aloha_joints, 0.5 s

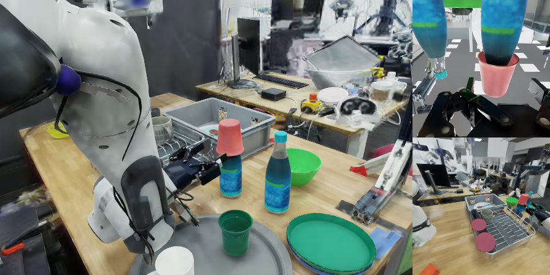R joints -49 58 34 -135 145 87 150, 623 12 169, 98 7 20, -7 100 -1, 88. Camera 236 -520 515, 51 75 -42, 81 -58 -6
[-0.854, 1.021, 0.597, -2.357, 2.531, 1.527, 2.622, 1.00]

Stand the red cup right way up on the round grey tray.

[-0.850, 1.116, 0.687, -2.166, 2.562, 1.667, 2.606, 1.00]
